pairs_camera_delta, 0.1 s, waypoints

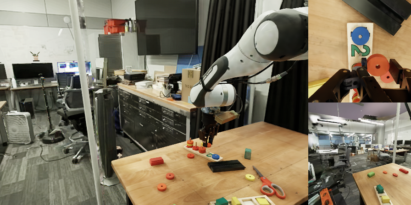R 266 204 945, 1 97 26, -78 17 -60, 36. Camera 515, -1 -97 -24

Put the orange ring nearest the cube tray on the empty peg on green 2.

position x=+10 y=+18 z=+24 rotation rx=+0.0 ry=-1.2 rz=+0.5 grip=-36
